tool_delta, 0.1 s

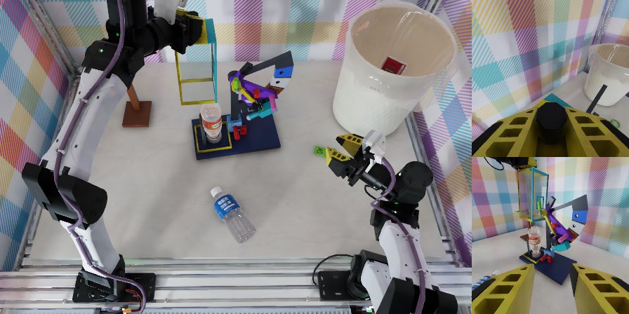R 223 705 437, -73 -3 68, 68 0 73, 37. L -98 523 653, 59 28 75, 79 -2 -61, 24. Camera 948, -1 87 50, 100 1 0

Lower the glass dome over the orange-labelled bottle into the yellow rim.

R500500500500500500501 L525522474503512502476
